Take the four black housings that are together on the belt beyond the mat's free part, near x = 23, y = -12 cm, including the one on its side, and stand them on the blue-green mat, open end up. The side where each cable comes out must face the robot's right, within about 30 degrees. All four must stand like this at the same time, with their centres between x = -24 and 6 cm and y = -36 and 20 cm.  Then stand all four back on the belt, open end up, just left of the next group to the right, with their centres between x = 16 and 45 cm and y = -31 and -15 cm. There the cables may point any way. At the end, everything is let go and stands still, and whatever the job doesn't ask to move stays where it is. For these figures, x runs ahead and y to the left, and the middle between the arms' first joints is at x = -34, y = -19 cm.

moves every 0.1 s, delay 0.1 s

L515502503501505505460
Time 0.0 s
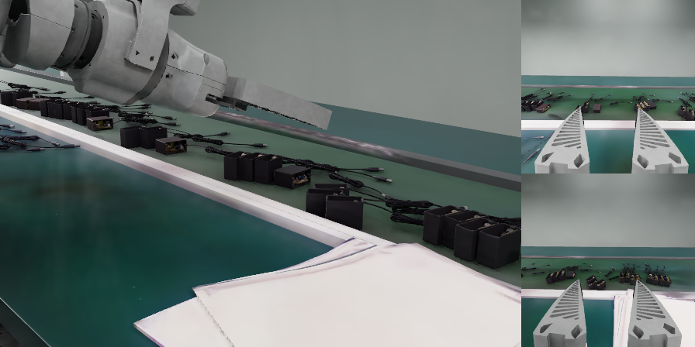C515 R509528429570537561566500425119e375478337 L429528524572535560564499423119e301476423

L529504507502510510460
L527499506502509508472
L529497507503510508500
L534500508503512510500
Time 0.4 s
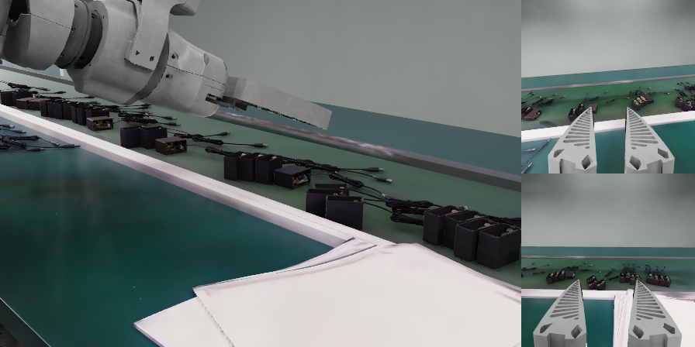C515 R509528429570537561566500425119e375478337 L437531526574543553555507417073e303490435

L528496509503509508500
L529495509504509508500
L534499508503511510500
L529497507503509507500
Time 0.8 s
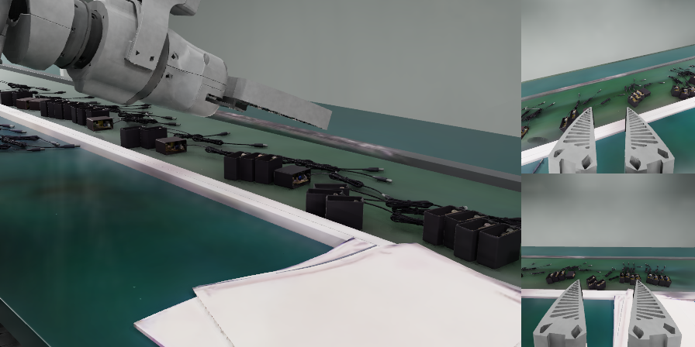C515 R509528429570537561566500425119e375478337 L447532528574552544542516411073e313506460

L529497508503509507500
L533505503504513507500
L522501505502508508500e505463585
L512499504501503507500e501451579
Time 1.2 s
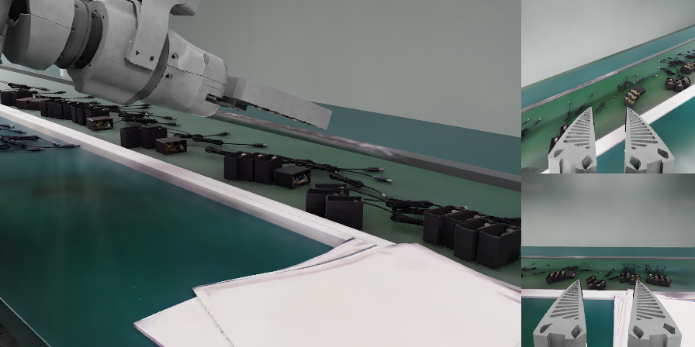C515 R509528429570537561566500425119e375478337 L459534529575557534527522406073e324510486

L516501506502504511500e516440593
L526505505503509515500e538430605
L523503509504509515500e539433594
L526502514506511517500e554427591
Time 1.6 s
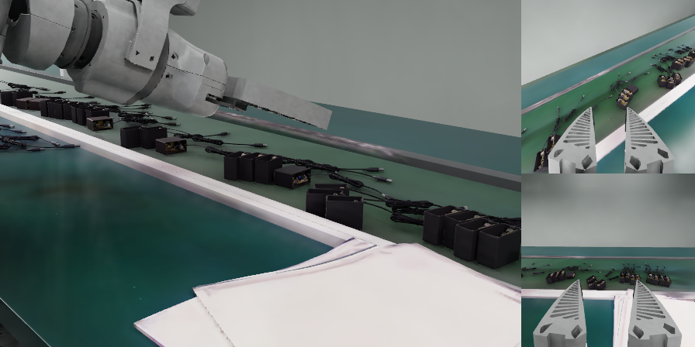C515 R509528429570537561566500425119e375478337 L466537525573562527517522404073e329499506

L530502518507513519500e565423583
L535497524509513517500e571425567
L539494520509513515500e573430551
L542494514508513513500e575434539
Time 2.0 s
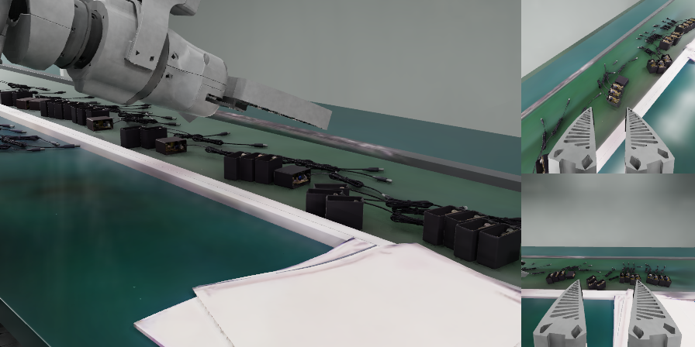C515 R509528429570537561566500425119e375478337 L475544522561577517493526404073e350478531

L544494508507514513500e577436528
L536487509506510507500e554451516
L538486507506510506500e553458508
L538496497504511509500
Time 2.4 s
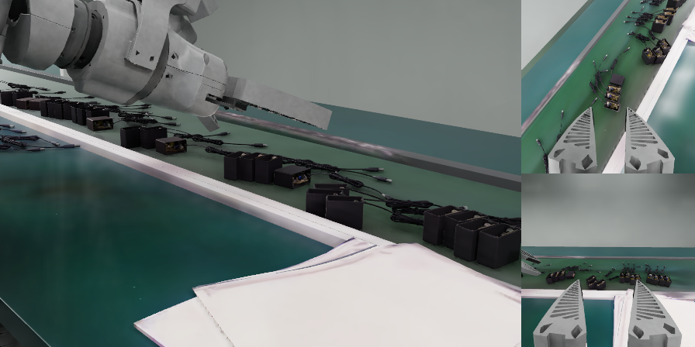C515 R509528429570537561566500425119e375478337 L486548522549586512473529408073e373460540

L530494496503508506500
L529495493503509506500
L529507489503511510500e555461485
L527499492502508506500e543463486
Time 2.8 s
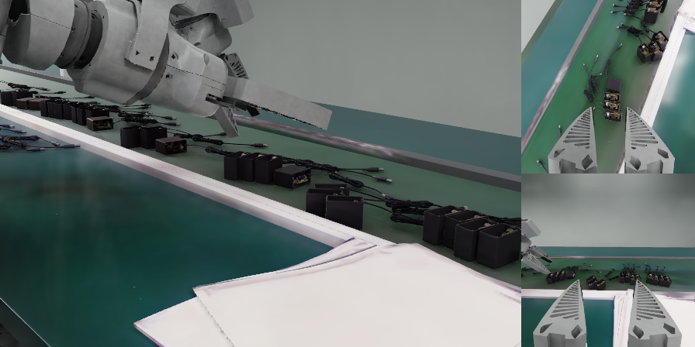C515 R509528429570537561566500425119e375478337 L495551519538592509457526414073e393450538

L533491495502508504500
L528500493502509507500
L528500490502509507500
L519497493502506503500
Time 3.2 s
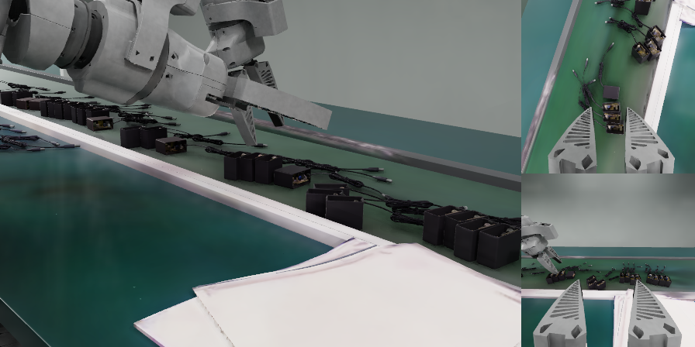C515 R509528429570537561566500425119e375478337 L503553516529596507444522420073e410438531

L516498494501505502500e522481480
L513503495501505504500e523482478
L518497494501505503500
L514498495501504502500
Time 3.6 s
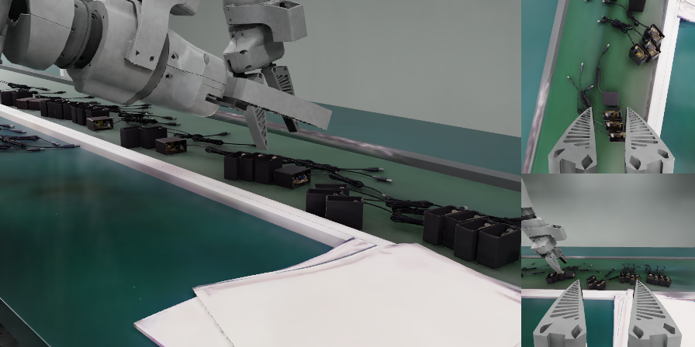C515 R509528429570537561566500425119e375478337 L508555514524597506438520424073e420432522

L510500496501503502500
L508501497501503502500
L507501497501503501500
L507500497500502501500
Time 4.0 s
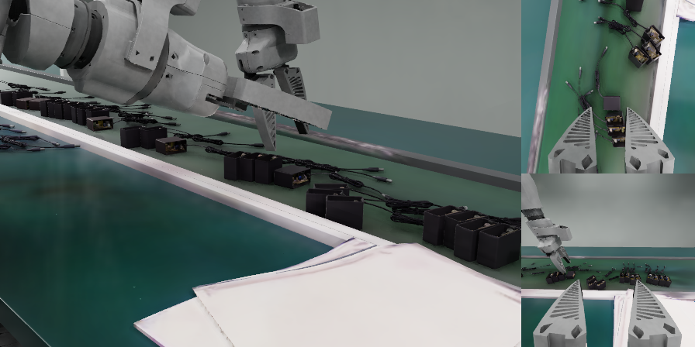C515 R509528429570537561566500425119e375478337 L512555513521598506434519427073e425431517

L506501497500502502500e510494486
L506500498e510494486
L506497496
L502498498
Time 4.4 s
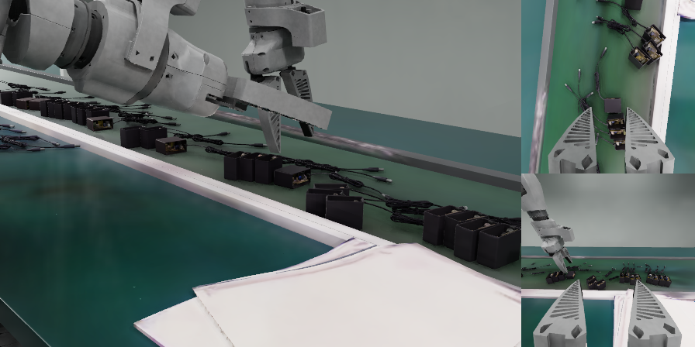C515 R509528429570537561566500425119e375478337 L514556513519598507432518429073e428430513

hold
hold
L500500498
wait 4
L499514500500497500500
L499528500500493500500
L497531500500495501500
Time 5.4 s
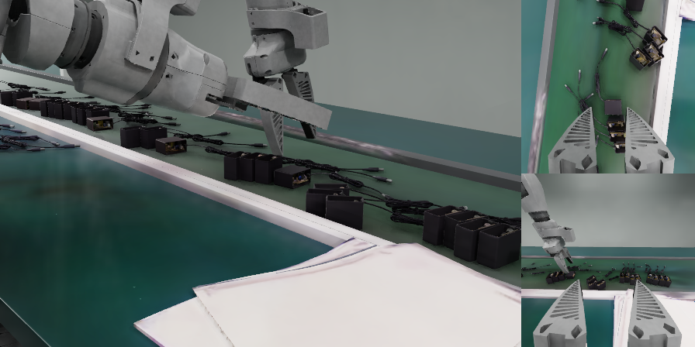C515 R509528429570537561566500425119e375478337 L514558512519598507434518427073e429431512

L497527499
L500519501
L501514502
L501510502
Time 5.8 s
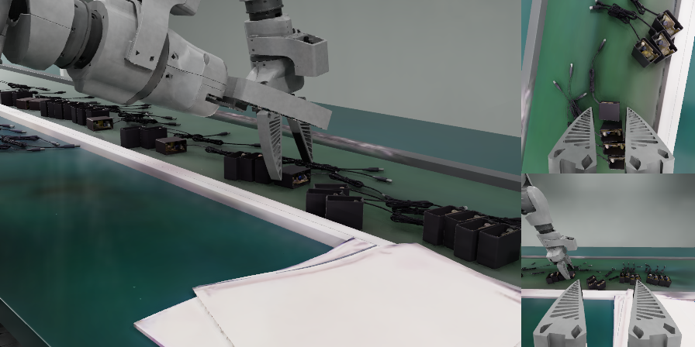C515 R509528429570537561566500425119e375478337 L513567512518598506436516425073e431437511

L501507502
L501505503
L502503503
L502502503502500499464
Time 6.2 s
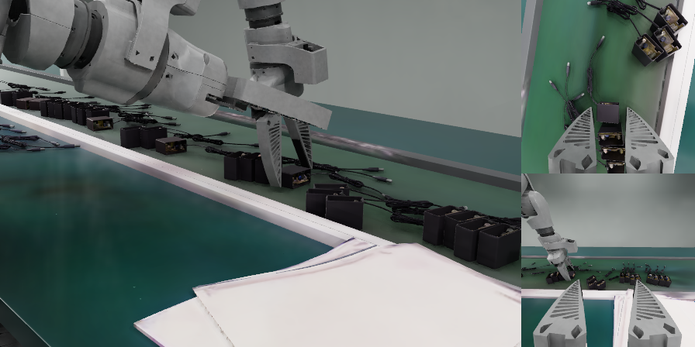C515 R509528429570537561566500425119e375478337 L513570511518598506436516425073e431439511

L502501503502500499464
L500500502501500500483
L499500501500500500489
L499500501500500500489
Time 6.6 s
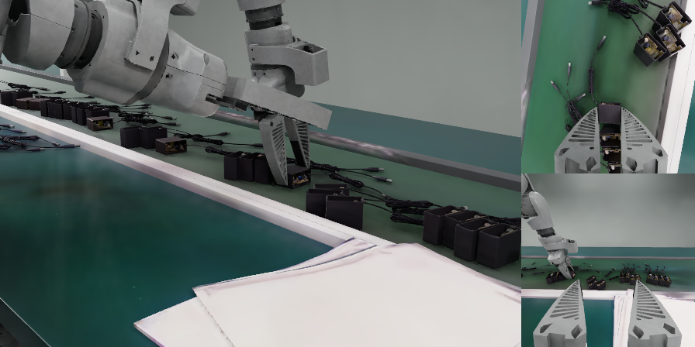C515 R509528429570537561566500425119e375478337 L514570512519598507436518425049e431439511

L500500501500500500489
L500485501
L500470501
L501461501
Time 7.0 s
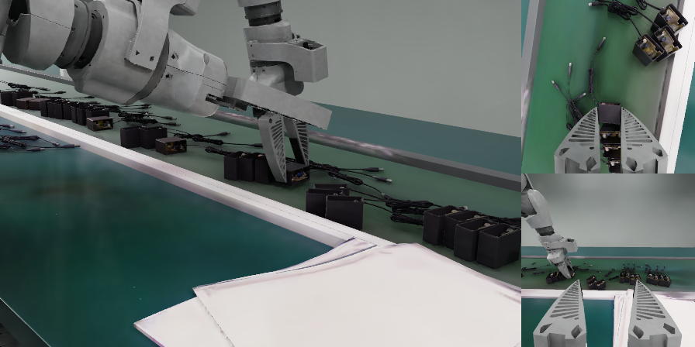C515 R509528429570537561566500425119e375478337 L513567512518598507436518425049e431437511

L501460501
L501475501
L501490501
L499498499
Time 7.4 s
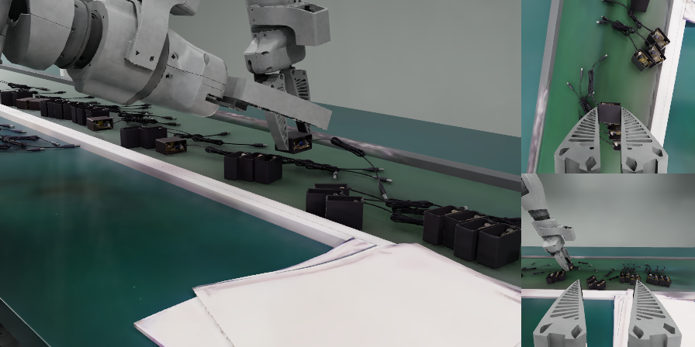C515 R509528429570537561566500425119e375478337 L514555513519598508436518425049e429430512

L498499499
L498499499
hold
hold
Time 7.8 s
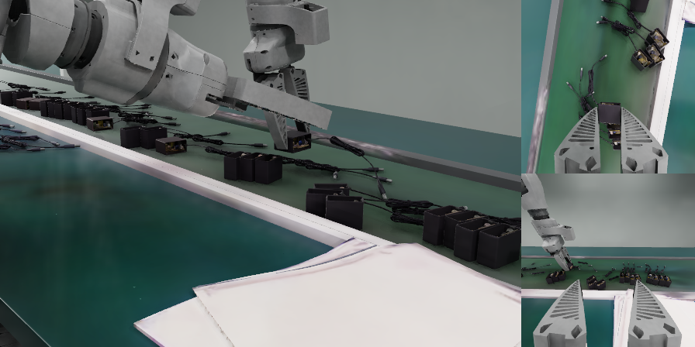C515 R509528429570537561566500425119e375478337 L514555513519598507436518425049e428429512

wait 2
L494489496500508500490
L488477492500516500490
L488468493501521499490
L488466494501521499490
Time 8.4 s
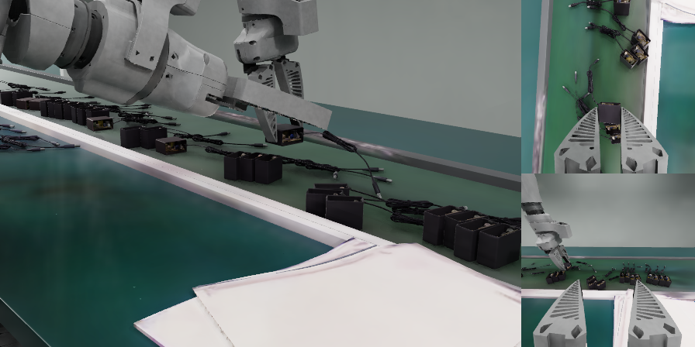C515 R509528429570537561566500425119e375478337 L509550510518598504426516435049e425424515

L487469493500521499490
L487471493500521498490
L484476491500521498490
L482479489501521499490
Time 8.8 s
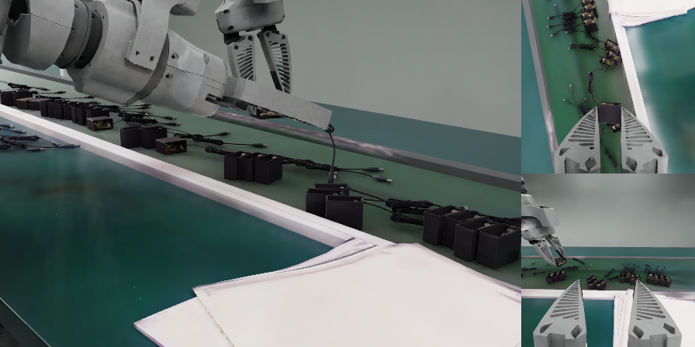C515 R509528429570537561566500425119e375478337 L503540506519598498410517459049e416413519

L480485488501521499490
L479489488500521499490e477494513
L477494487500520499490e477498515
L475497486499520500490
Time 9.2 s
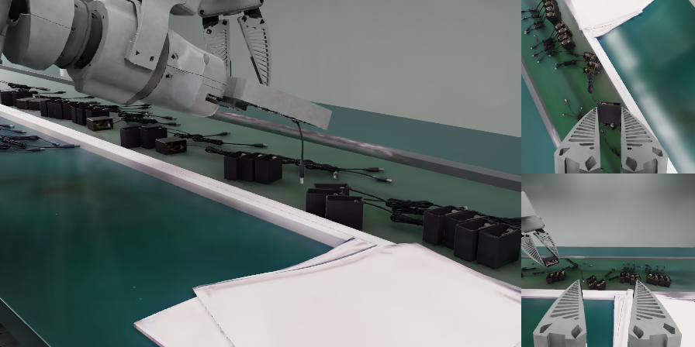C515 R509528429570537561566500425119e375478337 L494534502519598494402518487049e407408523

L473501484499521500490
L473502484500521499490
L472503484500521500490
L472502484500521500490
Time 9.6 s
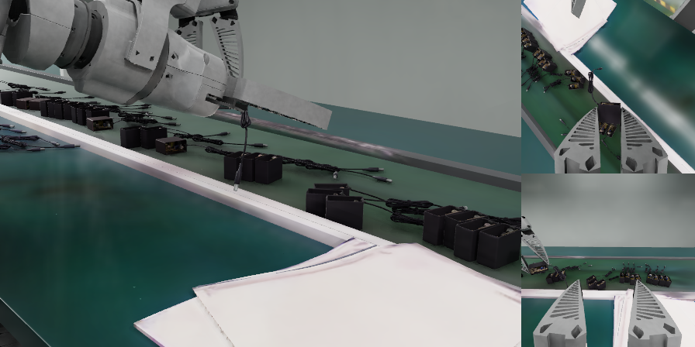C515 R509528429570537561566500425119e375478337 L484535496516598488403518515049e400408527

L473504485500521500490e485506510
L474505486500521500490e487508510
L476509487499521500490
L477512489499521500490
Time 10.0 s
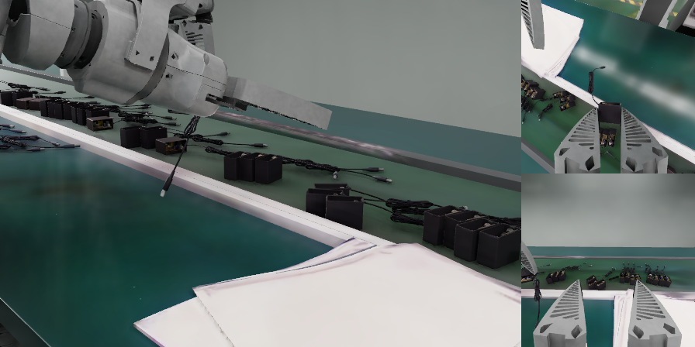C515 R509528429570537561566500425119e375478337 L474536490512598485411518542049e395409530

L476518492500521500490
L476523493500521500490
L481530497499519500490
L486535502499517500490
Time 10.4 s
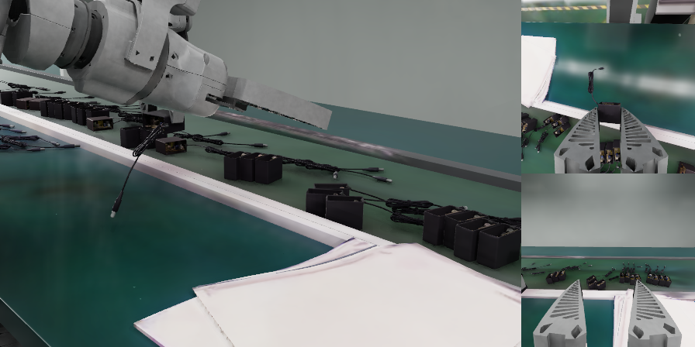C515 R509528429570537561566500425119e375478337 L465544488507598482427517566049e394413532

L490530504499513501490
L491530504499513501490e509524505
L494530506499513500490e509525505
L492529503499511501490
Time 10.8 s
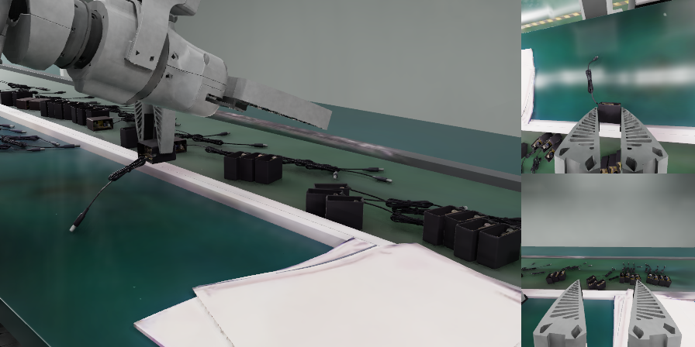C515 R509528429570537561566500425119e375478337 L462556491504598481441517579049e398420533

L494523502499509501490
L496518501499505500490
L496515502
L497513501
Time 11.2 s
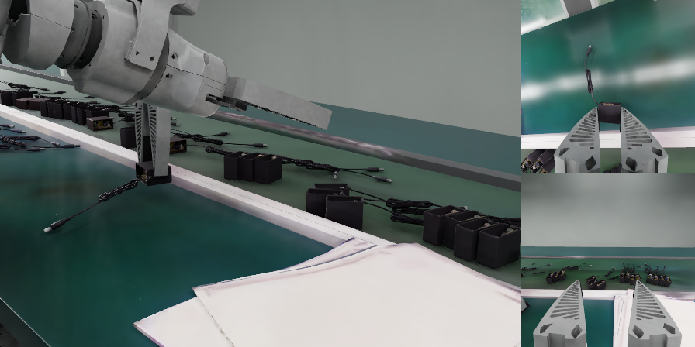C515 R509528429570537561566500425119e375478337 L461564492502598480449518584049e400426534

L498511502
L499507501
L499506500
L499506500
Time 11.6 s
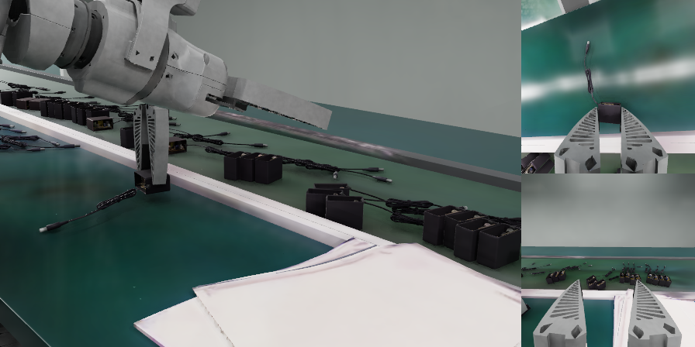C515 R509528429570537561566500425119e375478337 L460567493502598480449518584049e401428534

L499507501
L499507501
L499507500
L500506500
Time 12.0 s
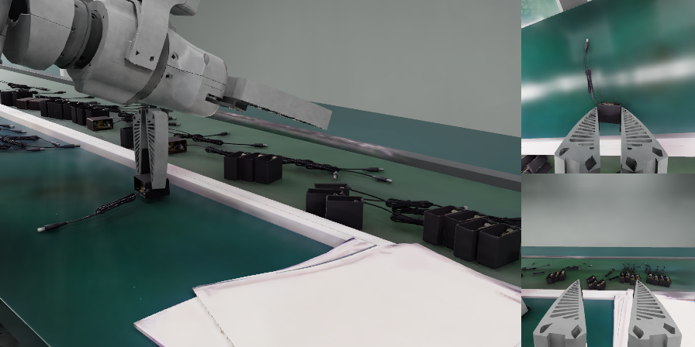C515 R509528429570537561566500425119e375478337 L460568493502598480449518584049e401429534

L501504500500500500520
L500503500500500500520
L500502500500500500515
hold
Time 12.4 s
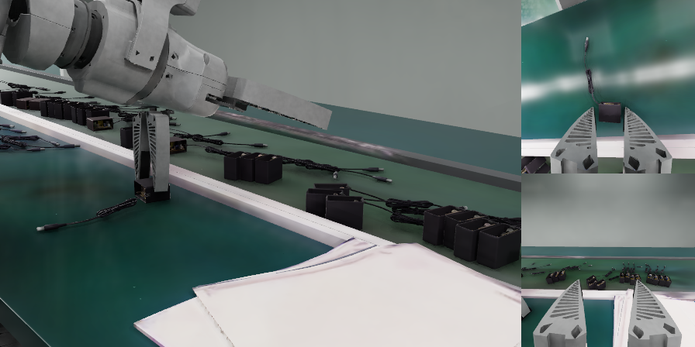C515 R509528429570537561566500425119e375478337 L460569493501598480449518584066e401430534

hold
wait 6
L499492500504500493500
L498483499509500486500
L498484498510499483500
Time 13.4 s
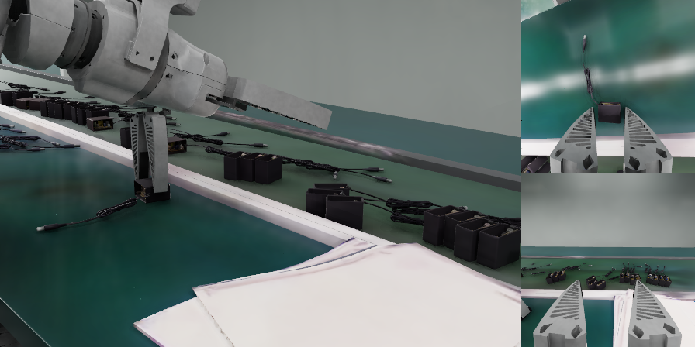C515 R509528429570537561566500425119e375478337 L459569493507598484451517585067e397429536

L499490499510498482500
L497495498510498482500
L496496496509498483500
L493498495509498483500e470535508
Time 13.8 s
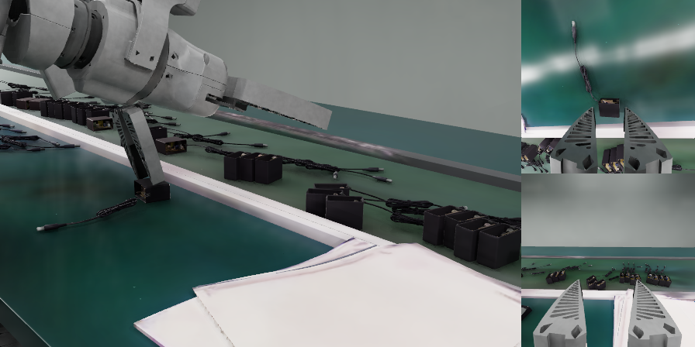C515 R509528429570537561566500425119e375478337 L459565494533594500455516588067e383432540

L492499495509498483500e472543505
L489502493508498485500
L489503493508498485500
L489504494508498484500
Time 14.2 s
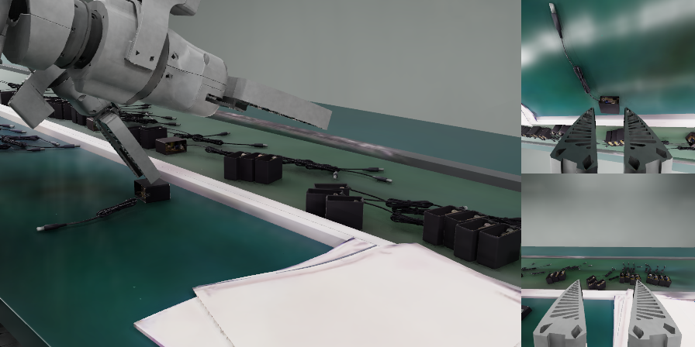C515 R509528429570537561566500425119e375478337 L459564494556582514458513590067e374448542

L487506494508498485500
L491512498504498493500
L497517498e495518496
L506510502e495508498
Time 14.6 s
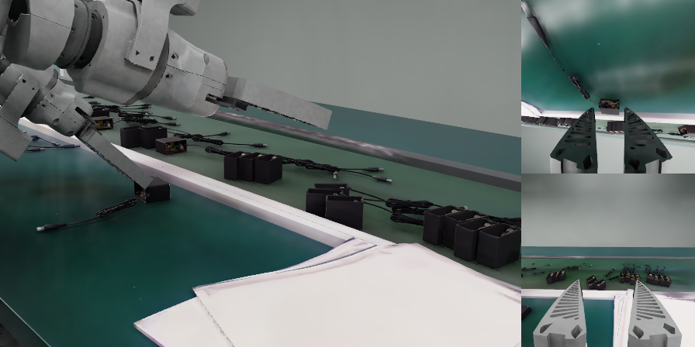C515 R509528429570537561566500425119e375478337 L458565492569569522459513590067e372464540

L500512502
L500508502
L501505501
L501504501
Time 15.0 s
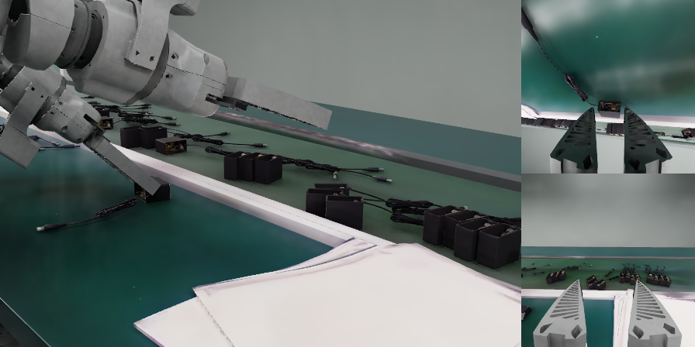C515 R509528429570537561566500425119e375478337 L459568493569570522459512590067e371466539

L501503501
L500501500500500500470e494503499
L500501500500500500470e493503499
L497502500500500501486
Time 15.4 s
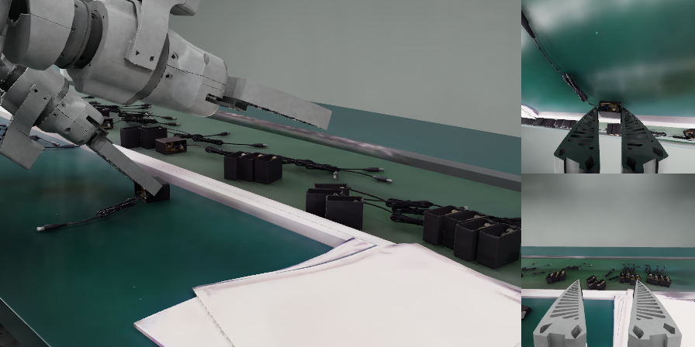C515 R509528429570537561566500425119e375478337 L460568493569569522459513590051e371466539

L498502500500500501487
L498502500500500501487
L498484500
L498466500
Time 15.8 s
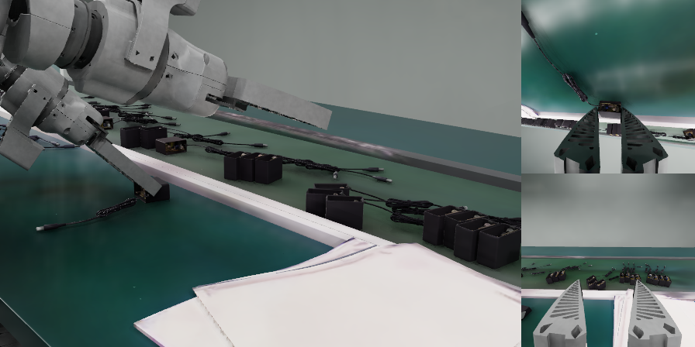C515 R509528429570537561566500425119e375478337 L459568493568570521459513590051e370466539

L503471503
L504487505
L502497504e495501499
L501498503
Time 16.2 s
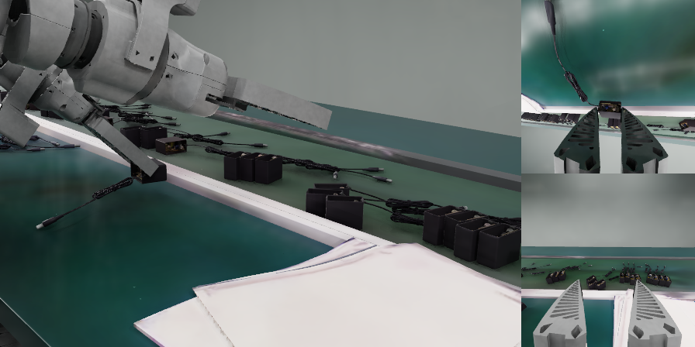C515 R509528429570537561566500425119e375478337 L459560493568570521459512590051e367462540

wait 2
L501499500
hold
L501499500
L502498500
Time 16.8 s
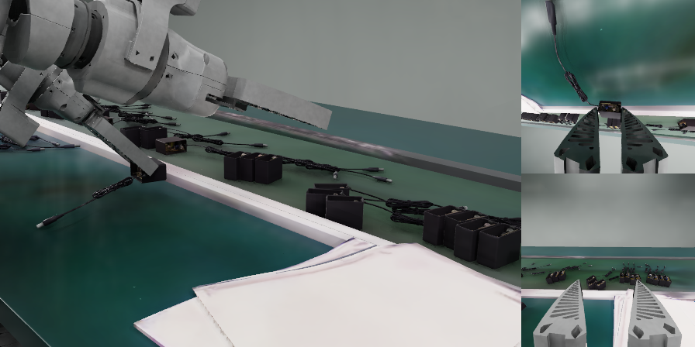C515 R509528429570537561566500425119e375478337 L459560493568570522459512590051e366462540

L501499500
hold
hold
hold
L501496490495499506490
